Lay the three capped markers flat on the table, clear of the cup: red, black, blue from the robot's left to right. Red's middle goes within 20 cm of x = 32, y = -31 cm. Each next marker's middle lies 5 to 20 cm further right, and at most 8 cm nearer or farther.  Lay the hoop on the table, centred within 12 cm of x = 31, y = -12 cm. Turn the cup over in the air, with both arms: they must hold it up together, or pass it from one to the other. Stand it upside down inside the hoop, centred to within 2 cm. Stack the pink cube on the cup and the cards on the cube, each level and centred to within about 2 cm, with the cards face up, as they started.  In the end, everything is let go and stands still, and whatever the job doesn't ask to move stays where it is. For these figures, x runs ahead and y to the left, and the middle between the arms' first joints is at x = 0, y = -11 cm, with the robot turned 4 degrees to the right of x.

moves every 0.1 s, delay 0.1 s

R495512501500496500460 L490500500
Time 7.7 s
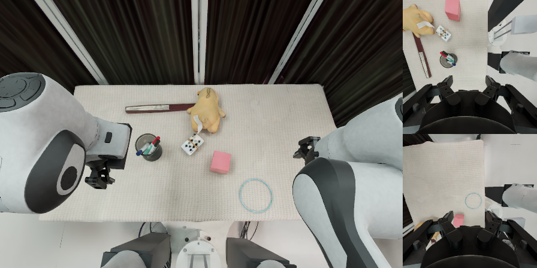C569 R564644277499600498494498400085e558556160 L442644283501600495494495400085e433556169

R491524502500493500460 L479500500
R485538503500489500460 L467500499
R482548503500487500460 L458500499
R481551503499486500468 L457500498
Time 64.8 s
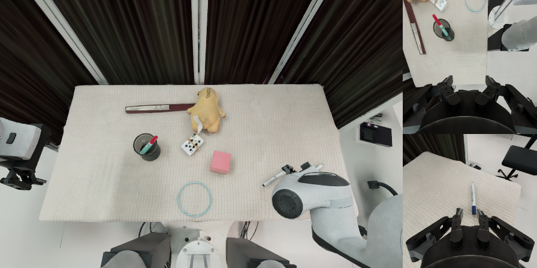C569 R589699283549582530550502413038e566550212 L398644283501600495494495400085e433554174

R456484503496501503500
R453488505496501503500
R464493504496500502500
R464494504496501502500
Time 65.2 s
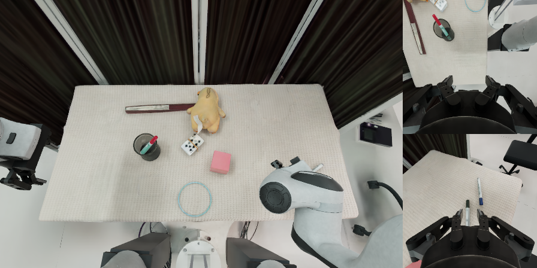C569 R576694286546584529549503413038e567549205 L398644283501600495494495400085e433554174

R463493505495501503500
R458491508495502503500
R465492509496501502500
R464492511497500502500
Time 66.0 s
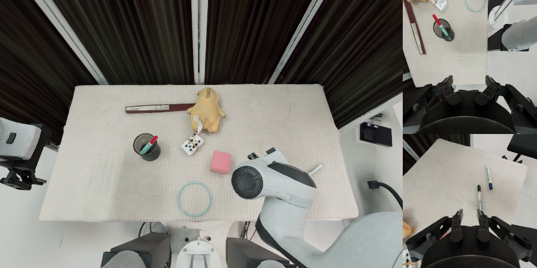C569 R554689290539589524547504412038e564548204 L398644283501600495494495400085e433554174

R461494511495501502500
R456494512495501503500
R463497511495501502500
R461498511495501501500
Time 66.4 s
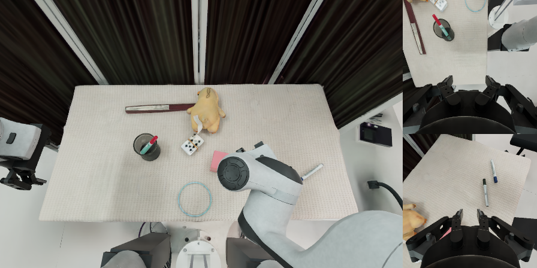C569 R543686292536591523546505411038e562548205 L398644283501600495494495400085e433554174

R459499511494501501500
R454498513494501502500
R461499512495500502500
R460499512495501502500
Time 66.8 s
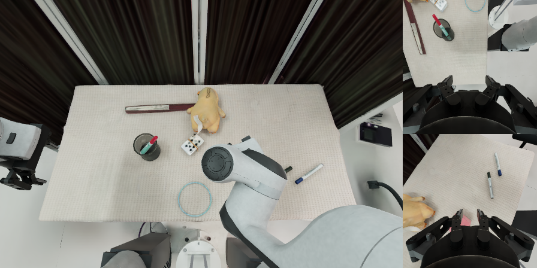C569 R532683295533592521545505411038e559549207 L398644283501600495494495400085e433554174

R458499512494501502500
R452498512494501502500
R460500511494501501500
R457500511494501502500
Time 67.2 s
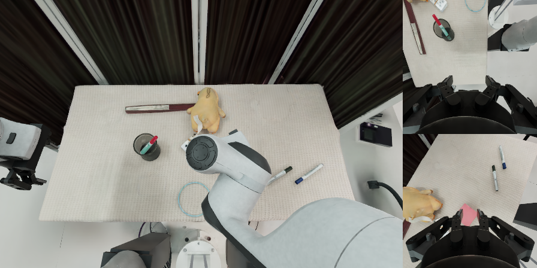C569 R521681298529594519543505410038e555549209 L398644283501600495494495400085e433554174

R456500512494501502500
R451499513494501503500
R459500511494500502500
R456501510494500502500
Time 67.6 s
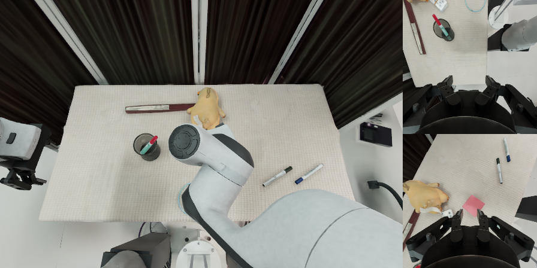C569 R510678301526595517542505409038e551550212 L398644283501600495494495400085e433554174

R454501510494501503500
R448499511494501503500
R456501510494500502500
R454501510494500502500
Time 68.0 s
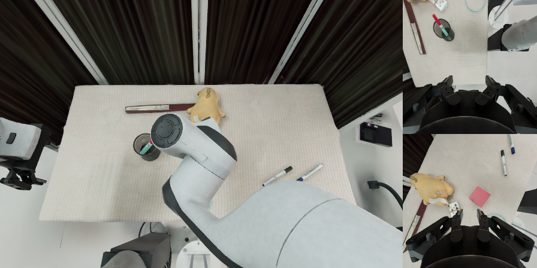C569 R499676303523596515541505409038e546551215 L398644283501600495494495400085e433554174

R452501511494501503500
R448500512493501504500
R456501510494500503500
R453501510494500503500
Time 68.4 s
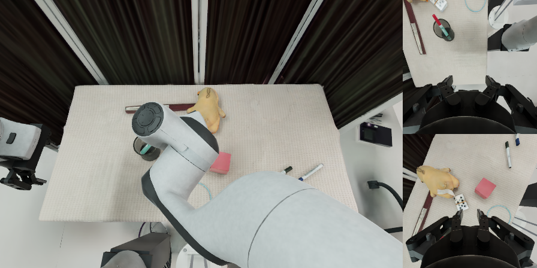C569 R488674306520597513540504408038e541553218 L398644283501600495494495400085e433554174

R451502510494500503500
R445500510493500504500
R453502508494500503500
R451502509494500504500
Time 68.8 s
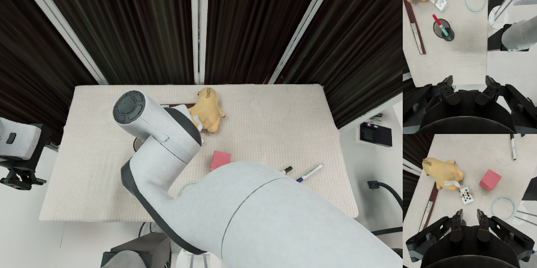C569 R477671309516598511539504408038e537555221 L398644283501600495494495400085e433554174

R450502509493500504500
R447501510493500504500
R453502508494500503500
R456503508494500503500
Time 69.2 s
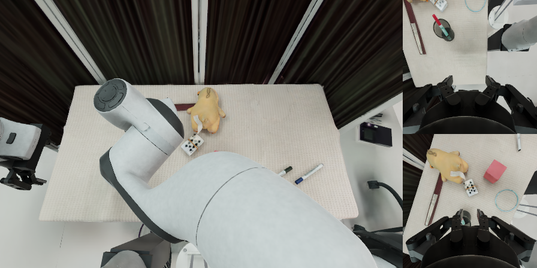C569 R466669312513599509537504407038e532558224 L398644283501600495494495400085e433554174

R460505506494500503500
R463505505494500503500
R466505504494500503500
R469505502495499503500
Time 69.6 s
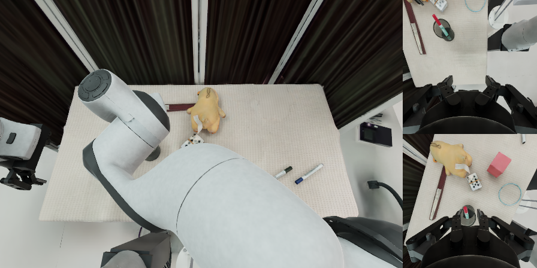C569 R459668314511599508536503407038e529561227 L398644283501600495494495400085e433554174

R473506501495499502500
R475506500495499502500
R476506499495499502500
R476506499495499502500
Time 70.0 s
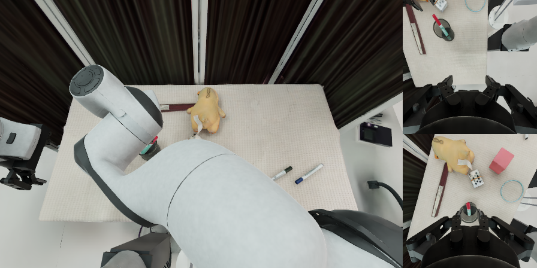C569 R455667315510599507536503407038e527563229 L398644283501600495494495400085e433554174

R476506499495499502500
R479507499495499502500
R482507498495499502500
R484508497495499502500
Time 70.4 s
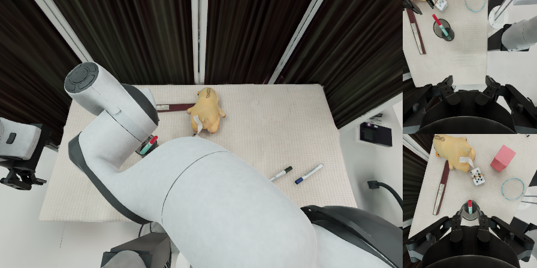C569 R453667316509599507536503407038e526563230 L398644283501600495494495400085e433554174

R486508496495499501500
R486508496495499501500
R486507496495499501500
R488507498496499501500
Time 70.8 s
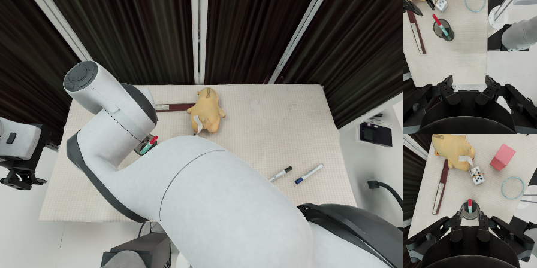C569 R452667316509599505536502407038e525564230 L398644283501600495494495400085e433554174

R491505499
R495503500
hold
R501498500
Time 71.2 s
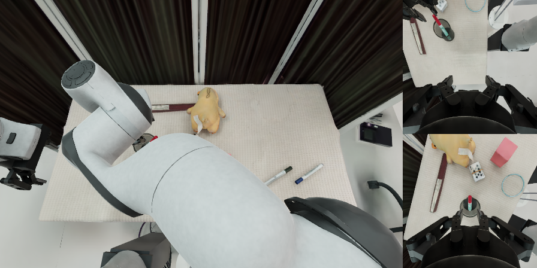C569 R449669315508600502537499407038e523566232 L398644283501600495494495400085e433554174

R502497500
R503498500
R503499499
R503499499
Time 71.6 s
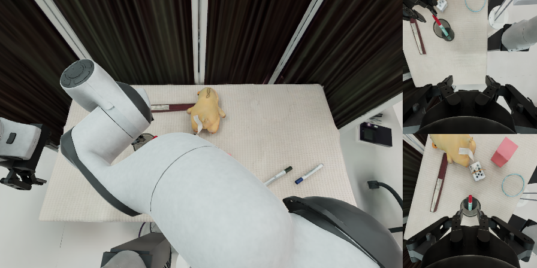C569 R449669316508600502537499407038e523566232 L398644283501600495494495400085e433554174

R503499499
R503499499
R503499499
R503499499
R508507501
R512515502
R517526504
R518534506501500502500
R515537507
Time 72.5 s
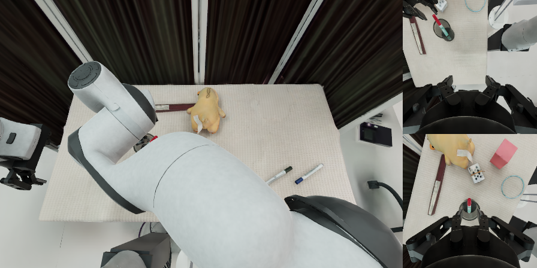C569 R453673316509600502536498407038e523567233 L398644283501600495494495400085e433554174

R512539507
R505536505
R500533504
R497528504
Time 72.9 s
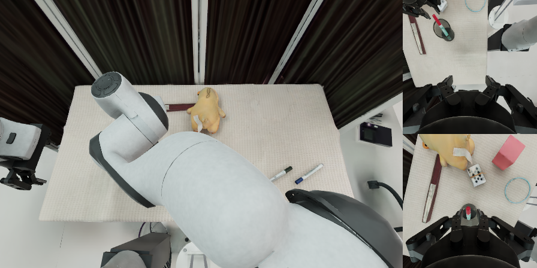C569 R458683317509600502536498407038e523568234 L398644283501600495494495400085e433554174

R496523504
R495516505
R495512505
R495508505
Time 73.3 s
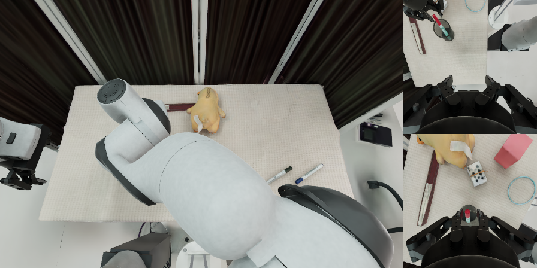C569 R458687317509600502536498407038e522569236 L398644283501600495494495400085e433554174

R495507504
R495506504501499502462
R495506504501499502462
R495506504501499502466
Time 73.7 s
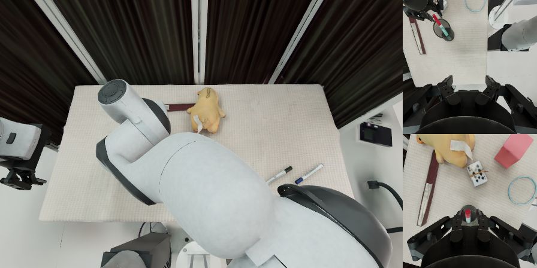C569 R458687317509600502536498407025e522569236 L398644283501600495494495400085e433554174

R495506504501500502475
R496506503501500502485
R497506502500500501485
R498506501500500501485
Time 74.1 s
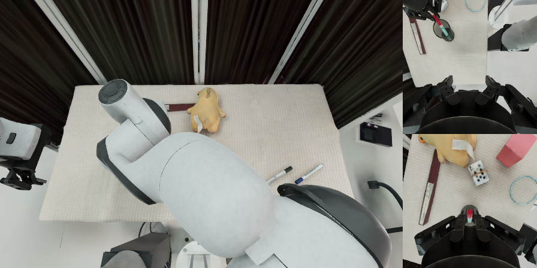C569 R457687318507600503536500407015e522569236 L398644283501600495494495400085e433554174

R498506500
R498506500
R499506499
R499506499
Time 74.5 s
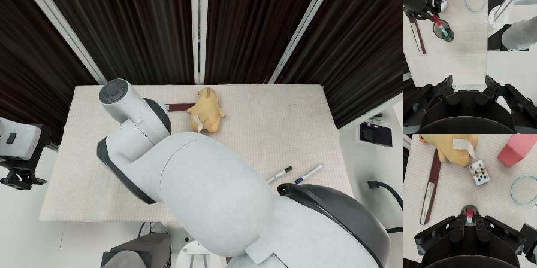C569 R457687318507600503536500407015e522569236 L398644283501600495494495400085e433554174

R502500500
R504494500
R509482502
R514470504
R520452506
R524437505
